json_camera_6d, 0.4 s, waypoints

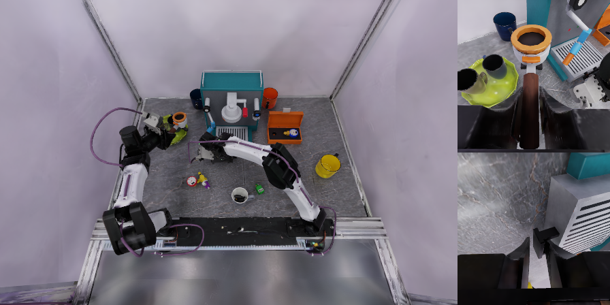R 6 22 1044, 4 16 99, -2 -99 16, 22. L -248 -81 909, 50 -59 64, 86 41 -29, 22. Camera 951, -1 -50 -87
{"right": {"position": [0.006, 0.022, 1.044], "rotation": [-0.999, 0.023, 0.032, -0.017, -0.986, 0.164], "gripper": 0.022}, "left": {"position": [-0.248, -0.081, 0.909], "rotation": [0.089, -0.692, -0.716, 0.864, 0.411, -0.290], "gripper": 0.022}}

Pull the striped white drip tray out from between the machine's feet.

{"right": {"position": [0.005, 0.038, 1.030], "rotation": [-0.999, 0.022, 0.029, -0.012, -0.957, 0.290], "gripper": 0.023}, "left": {"position": [-0.248, -0.081, 0.909], "rotation": [0.089, -0.692, -0.716, 0.864, 0.411, -0.290], "gripper": 0.000}}
